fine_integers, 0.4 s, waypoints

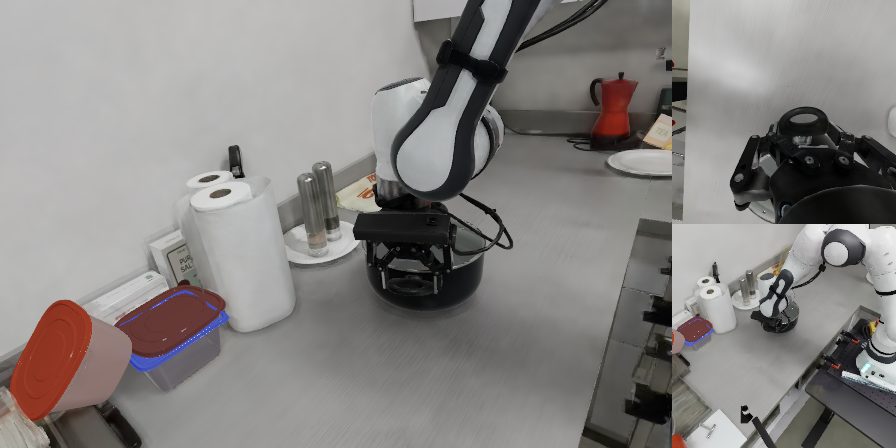R 550 107 101, -2 4 -100, 95 32 -1, 83. Camera 258 596 529, 60 -66 -45, -78 -62 -13
54981,10737,10078,-18137,-25134,-355,8264

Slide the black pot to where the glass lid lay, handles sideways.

57091,6872,10633,-20652,-22910,-781,4280
